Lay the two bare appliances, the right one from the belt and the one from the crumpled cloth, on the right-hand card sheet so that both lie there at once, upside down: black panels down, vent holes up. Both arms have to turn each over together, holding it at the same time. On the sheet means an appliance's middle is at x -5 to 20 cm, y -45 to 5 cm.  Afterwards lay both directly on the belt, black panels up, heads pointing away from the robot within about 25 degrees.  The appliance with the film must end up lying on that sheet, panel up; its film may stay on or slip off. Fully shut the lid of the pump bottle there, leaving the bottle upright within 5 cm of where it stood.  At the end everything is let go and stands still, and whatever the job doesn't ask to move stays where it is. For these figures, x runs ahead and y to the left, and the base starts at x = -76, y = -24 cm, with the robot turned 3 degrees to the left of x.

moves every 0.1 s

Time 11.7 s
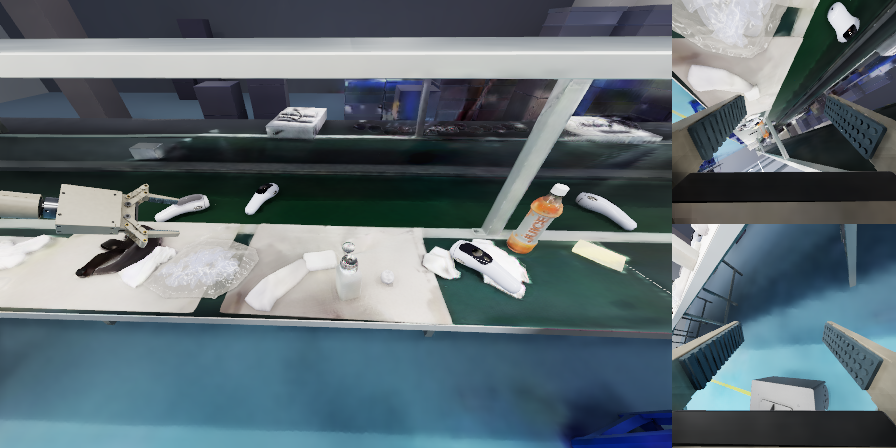C541 R594653261456563564581559498077e656584154 L409588358569553550475453584076e344556255 E500541

hold
hold
hold
hold
R501499500e503498501
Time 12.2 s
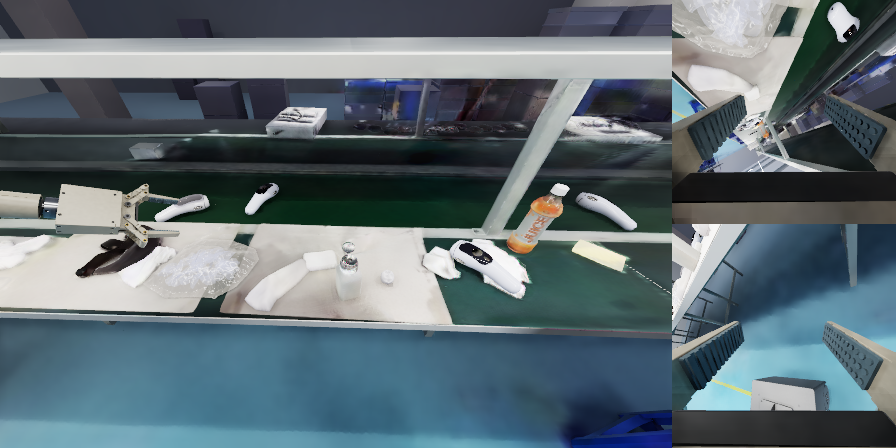C541 R594652261455563564581559498077e657583154 L409588358569553550475453584076e344556255 E500541

R502496501500500502500e507493504
R502492501500499504500e513488507
R504487503500498505500e518482511
R504482504500498507500e522476515
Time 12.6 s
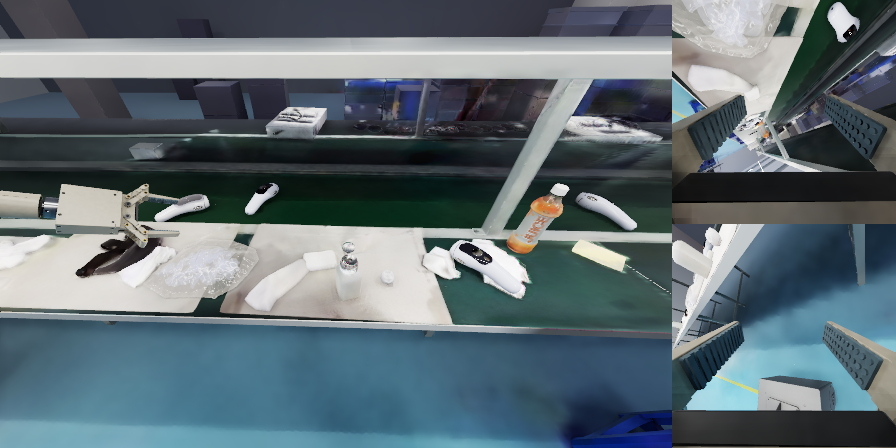C541 R595647262450559563576565500077e664576158 L409588358569553550475453584076e344556255 E500541

R503477505499497508500e525471520
R502473505499496509500e526466525
R500468506499496511500e524462528
R497465506497495512500e523458534
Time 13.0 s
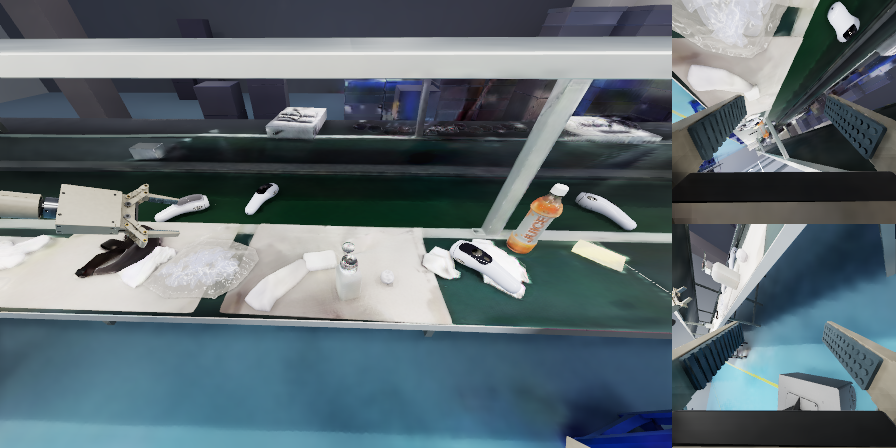C541 R595634265437550559564577503077e674561169 L409588358569553550475453584076e344556255 E500541

R492459507496493513500e520455540
R488456506495492513500e515454543
R485454505494492513500e509453546
R480453504493492514500e503454548
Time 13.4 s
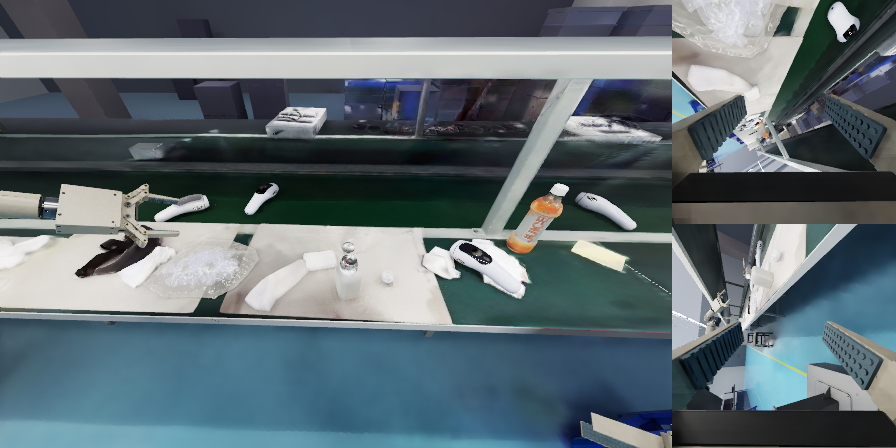C541 R589612268420538547544590502077e680541189 L409588358569553550475453584076e344556255 E500541

R476452503492491515500e497457550
R473452501491490515500e491459551
R471456499489490514500e485462549
R471454498490489512500e478458553
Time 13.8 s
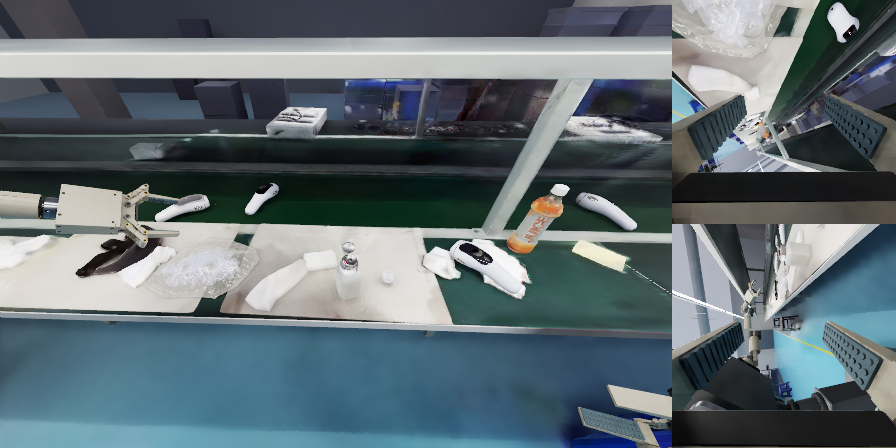C541 R576590268407523529522597493077e676524210 L409588358569553550475453584076e344556255 E500541

R472458496490489511500e477467543
R472463495490490511500e478476539
R474468494490491509500e478480533
R477472494491492508500e479484527
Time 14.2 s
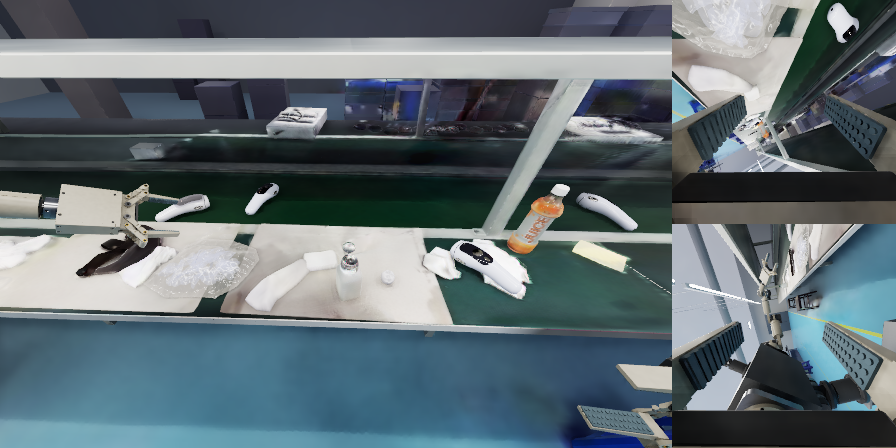C541 R565573266401510513508598480077e667513226 L409588358569553550475453584076e344556255 E500541

R482478494493493506500e482488522
R488485496495495504500e487492515
R493492498497497502500e493496508
R497498499e497499503
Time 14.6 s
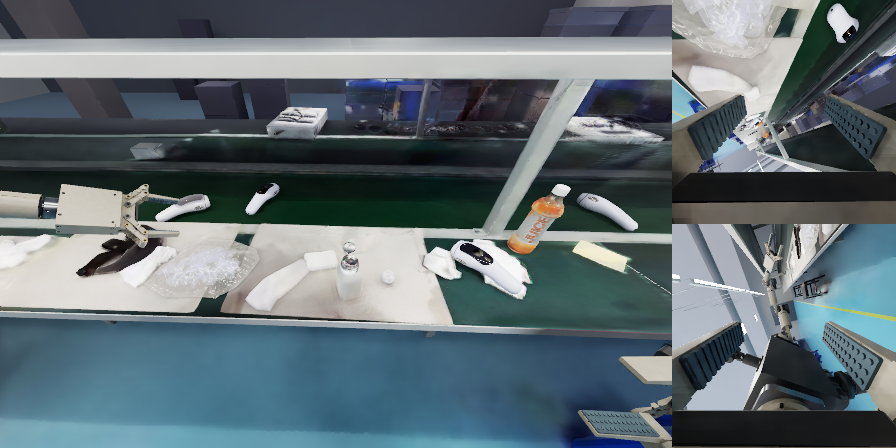C541 R560567264400506506504597474077e662509232 L409588358569553550475453584076e344556255 E500542

hold
hold
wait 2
E500612
E500612
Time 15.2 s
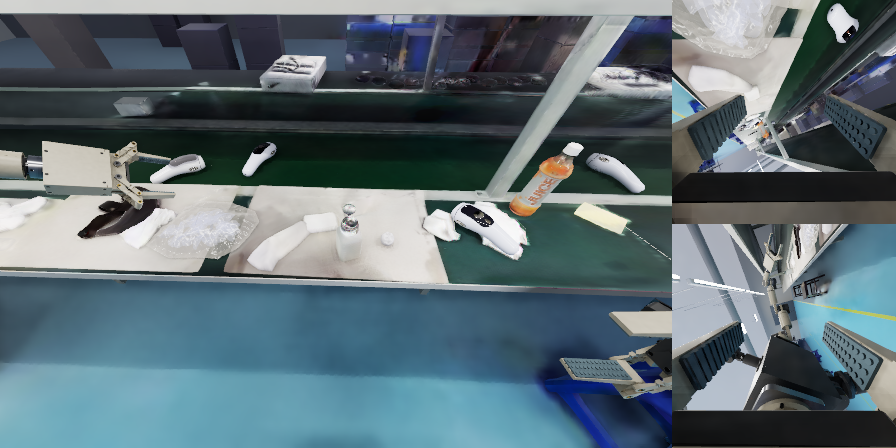C550 R561563262400506504504597474077e663505231 L408584354568553551474453584076e345552251 E500551

E500566
E500515
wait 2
B505501500
B510502499
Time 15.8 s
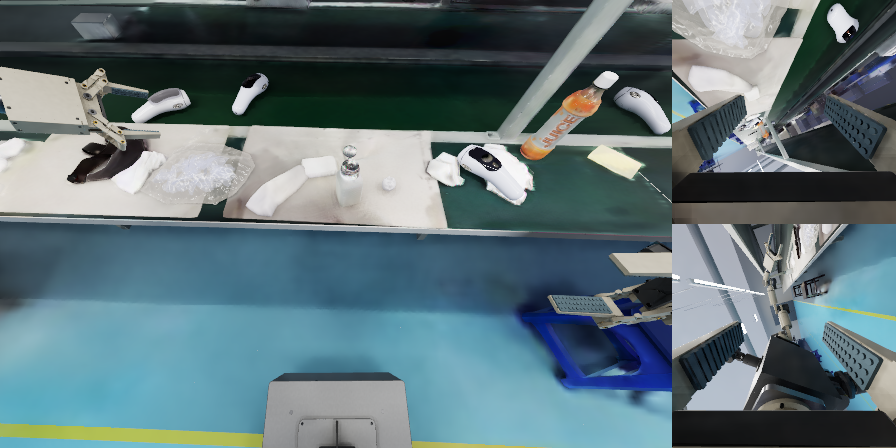C563 R560563263400506505504597474077e662505232 L408585355568553551474453584076e344552252 E500563

B514503499
B517504498
B518504499
B519505499
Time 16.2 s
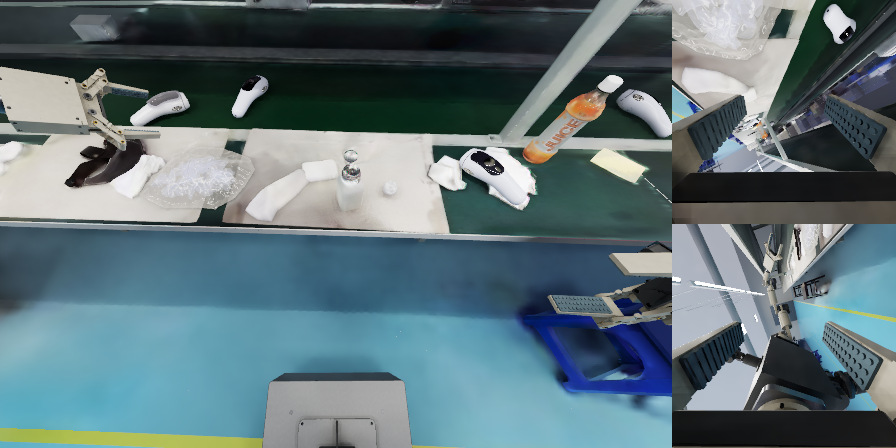C563 R558561262400506506504597474077e659503229 L407582356569553550475453584076e342550253 E500563

B519505498
B519505498
B519505498
B519505498
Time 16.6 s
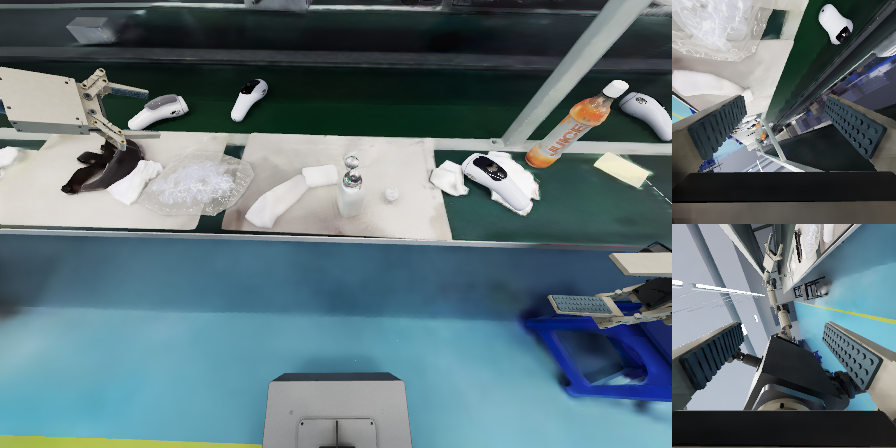C563 R561562266400506505504597474077e663504234 L410583359568553551474453584076e346551255 E500563

B519505498
B519505498
B519505498
B519505498
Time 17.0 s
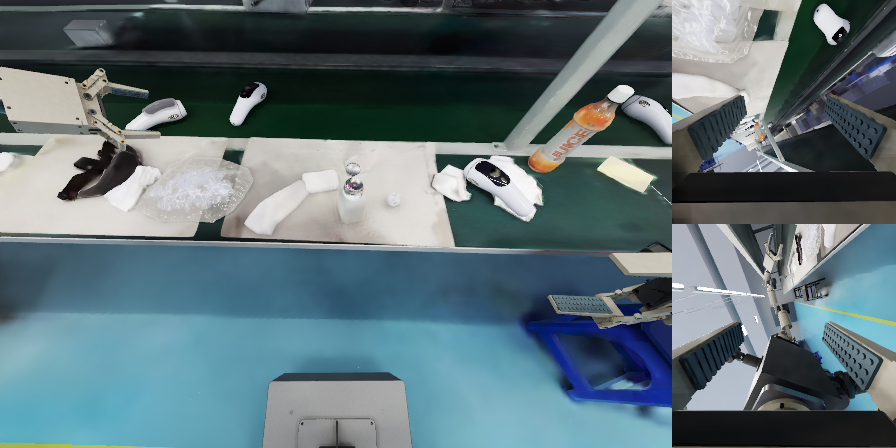C563 R561558266400506504504597474077e663501236 L409580358568553551473453584076e345547254 E500563

B519504498
B519504498
B519504498
B519505498
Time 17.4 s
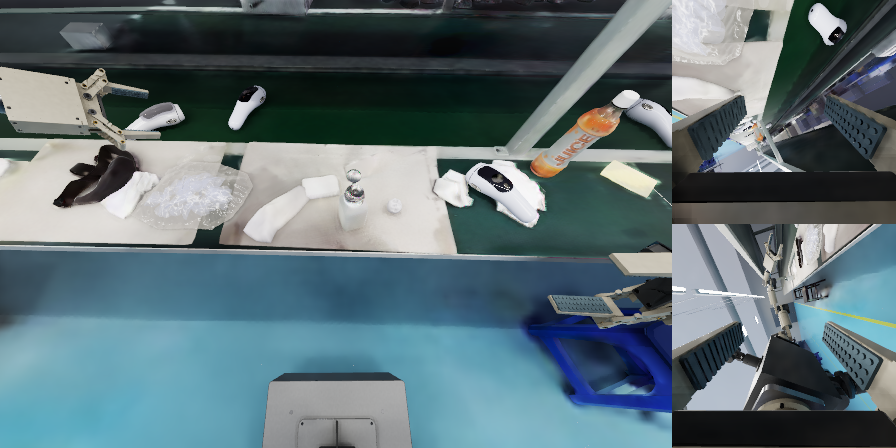C563 R559560264400506505504597474077e661502233 L407581357568553551474453584076e343549253 E500563

B519505498
B519505498
B519505498
B519505498
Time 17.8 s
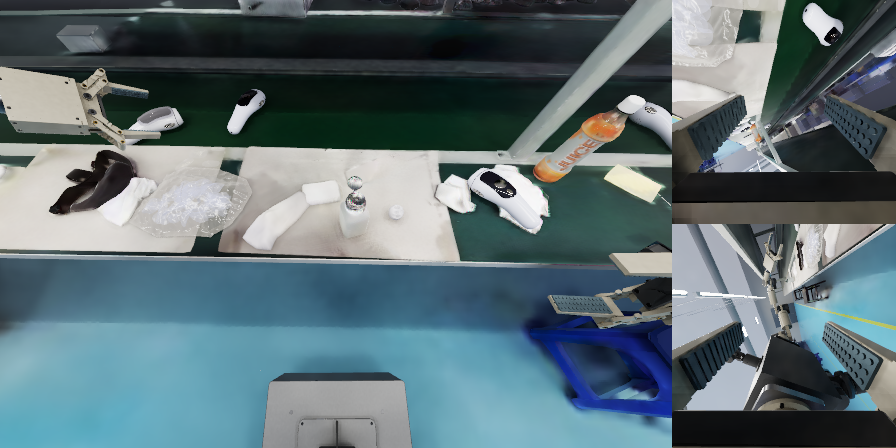C563 R561561265400506506504597474077e663503233 L410582359569553550475453584076e345549257 E500563

B519505498
B519505498
B519505498
B519505498
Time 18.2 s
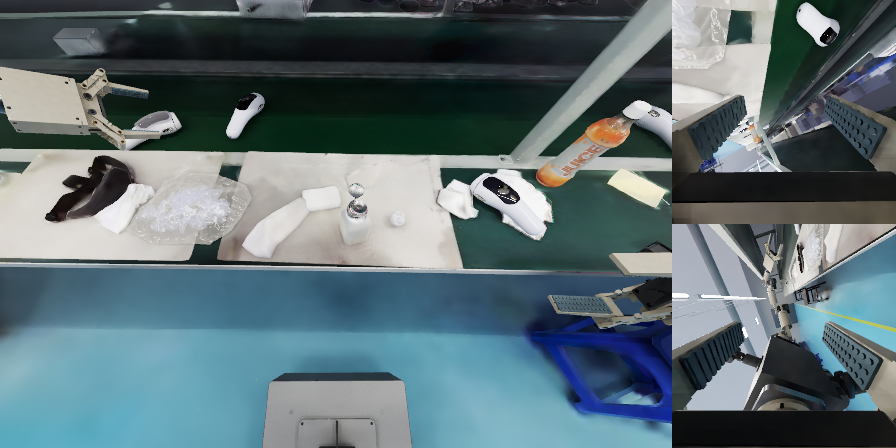C562 R559561266400506505504597474077e661503234 L408582360568553550474453584076e343550257 E500563

B519505498
B519505498
B519505498
B519505498
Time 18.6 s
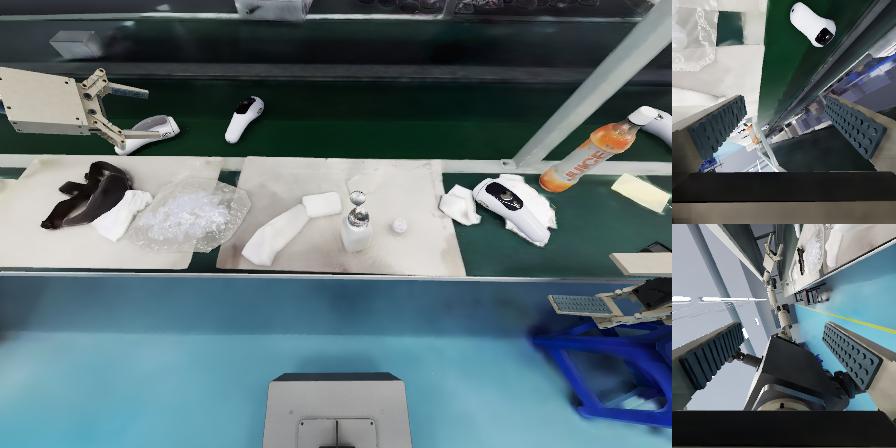C562 R558557264400506505504597474077e660499233 L406578357568553551474453584076e342546254 E500563

B519504498
B519504498
B519504498
B519505498
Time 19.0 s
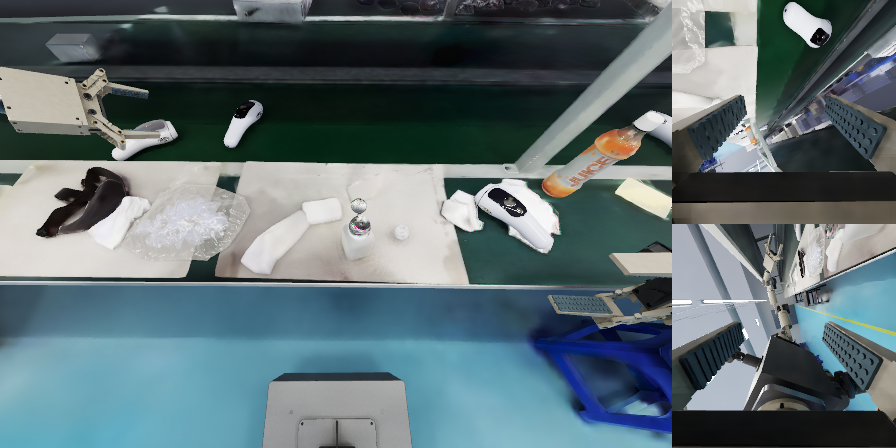C563 R559558264400506504504597474077e661500234 L405579354568553552473453584076e343547250 E500563

B519505498
B519505498
B519505498
B519505498
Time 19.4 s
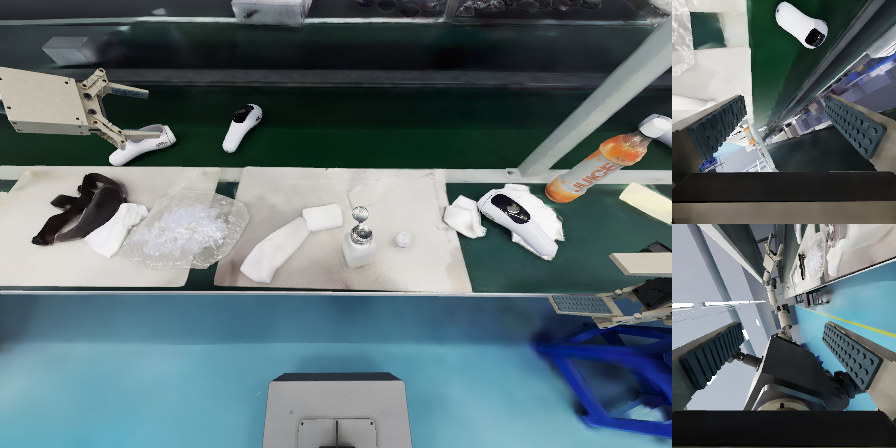C563 R559554264400506505504597474077e661496232 L407576357568553551474453584076e343543253 E500563

B519505498
B519505498
B519505498
B518505498
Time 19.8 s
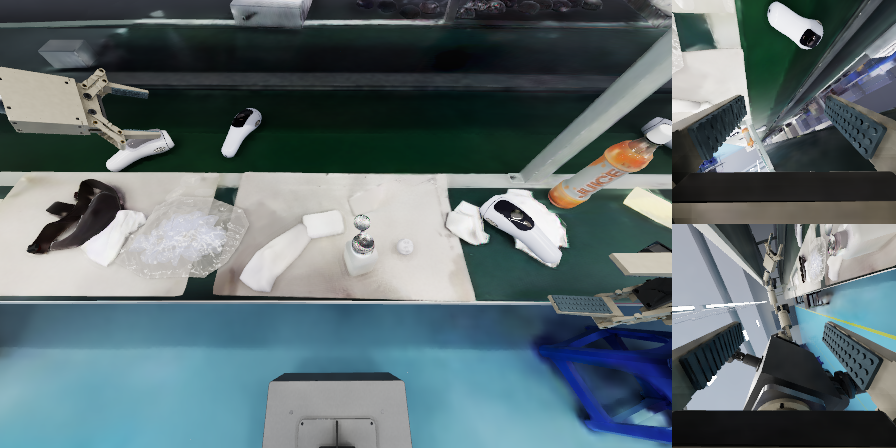C563 R559560261400506505504597474077e661502229 L407581354568553551474453584076e343549250 E500563

B518505498
B518505498
B519505498
B519505498
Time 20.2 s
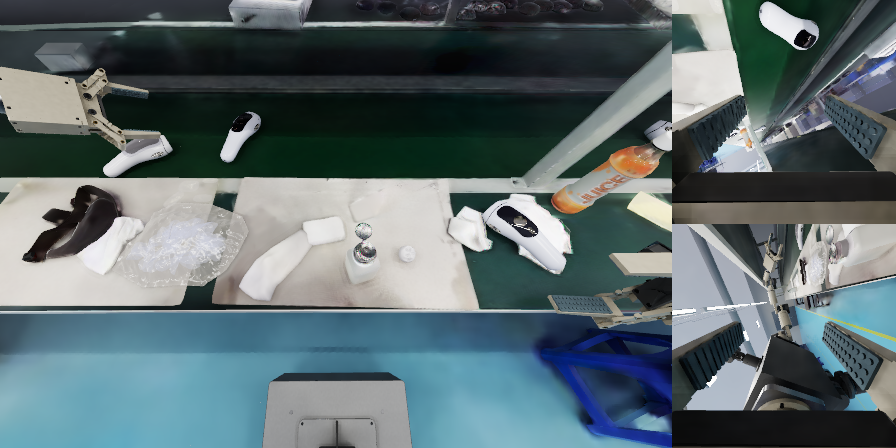C563 R561560264400506505504597474077e663502232 L410582357568553551474453584076e346549253 E500563

B519505498
B519504498
B519504498
B519504498
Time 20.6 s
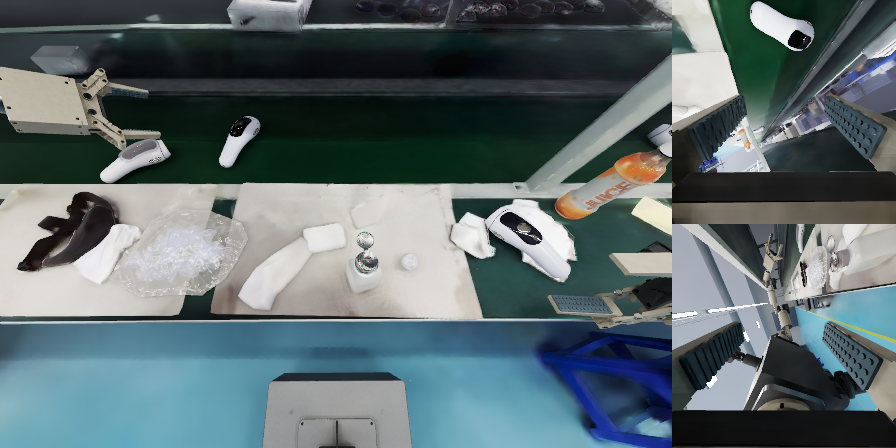C563 R559559266400506505504597474077e660502235 L407581359568553551474453584076e343548255 E500563

B519505498
B519505498
B519505498
B519505498
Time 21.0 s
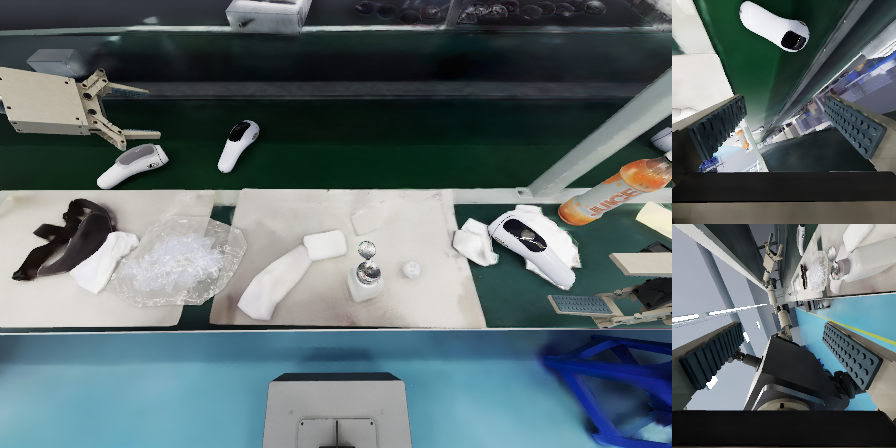C563 R562558267400506504504597474077e664500236 L409580359568553551473453584076e346547255 E500563

B519505498
B519505498
B519505498
B519505498
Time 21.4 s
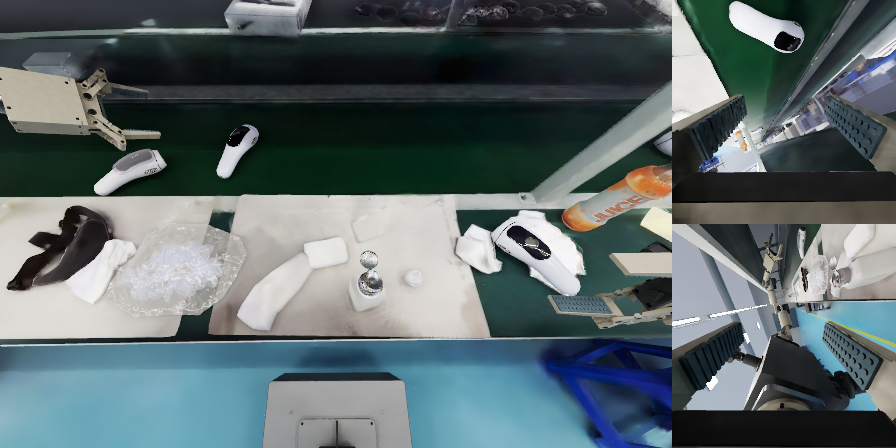C563 R560562264400506505504597474077e662504232 L409583357568553551474453584076e344551253 E500563

B519505498
B519505498
B519505498
B519505498
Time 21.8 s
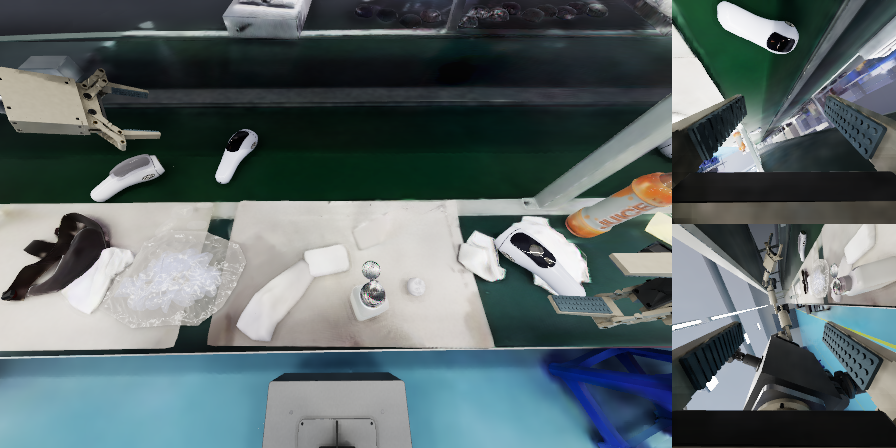C562 R563555266400506505504597474077e664498234 L411577358568553551474453584076e347544255 E500563

B519505498
B519505498
B519505498
B519504498
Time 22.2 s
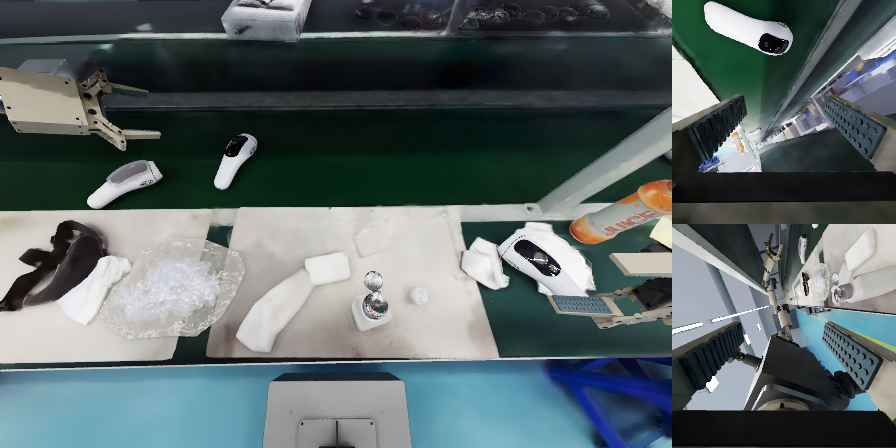C563 R559560264400506505504597474077e661502232 L407581356568553551474453584076e343549253 E500563

B519504498
B519504498
B518505498
B518505498
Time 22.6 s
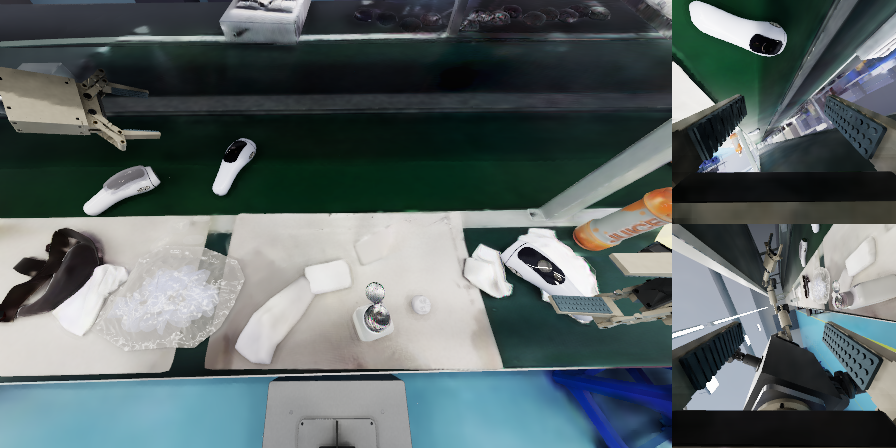C563 R558562263400506505504597474077e660504232 L406583355568553551474453584076e342551252 E500563

B518505498
B514504499
B509503500
B505502500
